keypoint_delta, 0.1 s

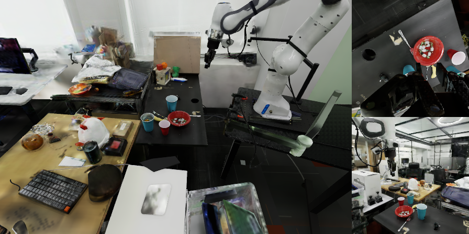R 203 482 1080, -14 99 -8, -50 -14 -86, 25. Camera 926, 0 64 76, 100 0 0

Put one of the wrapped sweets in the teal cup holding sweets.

R477535496503502500498500493
